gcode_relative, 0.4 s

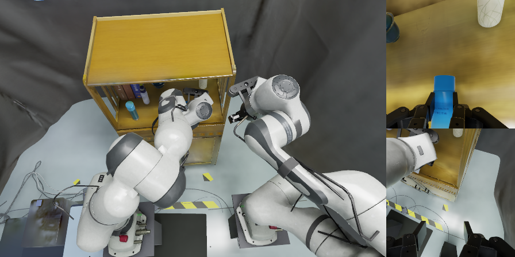R 305 -222 283, 32 12 -94, 35 -94 0, 58. L 521 -20 38, 57 16 -80, -8 -97 -25, 29. Camera -138 -15 1081, 46 -2 -89, -8 -100 -2

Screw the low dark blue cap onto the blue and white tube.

T1 G91 G1 X0.0 Y0.0 Z0.0 A0.0 B0.0 C0.0 S57.8
T2 G91 G1 X6.5 Y-2.0 Z-6.9 A-0.3 B2.4 C-1.1 S57.8
